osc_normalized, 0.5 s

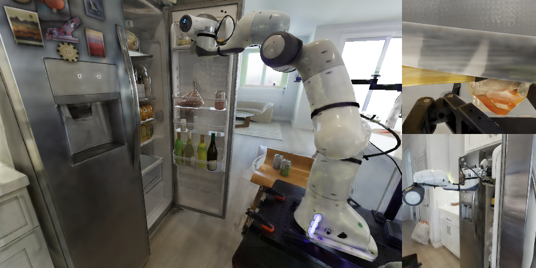R 741 -334 1519, 30 -95 4, 95 30 -9, 78. Camera 80 633 1254, 55 -78 -30, -81 -58 2

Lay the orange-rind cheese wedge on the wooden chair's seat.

[0.018, -0.057, 0.000, 0.000, 0.000, 0.000, -0.77]
